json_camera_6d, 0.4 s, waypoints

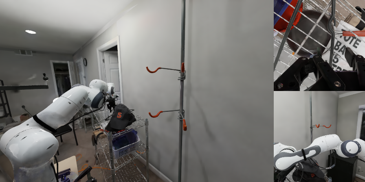R -288 249 1152, 4 99 14, -93 -2 36, 49. Camera 444, -4 -99 -15
{"arm": {"position": [-0.288, 0.249, 1.152], "rotation": [-0.363, 0.143, -0.921, -0.931, -0.017, 0.365], "gripper": 0.049}}

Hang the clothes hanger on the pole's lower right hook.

{"arm": {"position": [-0.286, 0.270, 1.162], "rotation": [-0.383, 0.169, -0.908, -0.923, -0.024, 0.384], "gripper": 0.049}}
